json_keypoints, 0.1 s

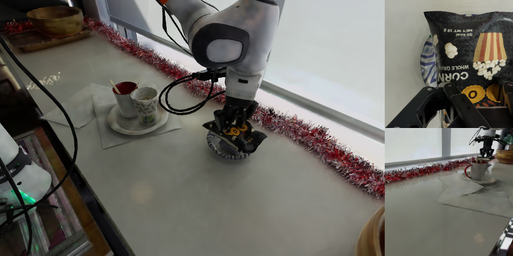R 530 -299 79, 0 0 -100, 97 -24 0, 45. Camera 132 -534 494, 52 53 -68, 73 -68 3
{"arm": {"points": [530.6, -298.7, 198.8, 498.6, -291.0, 78.9, 562.0, -306.5, 78.8]}}

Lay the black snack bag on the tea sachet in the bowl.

{"arm": {"points": [529.3, -298.3, 200.4, 513.0, -294.4, 80.4, 544.8, -302.4, 80.3]}}
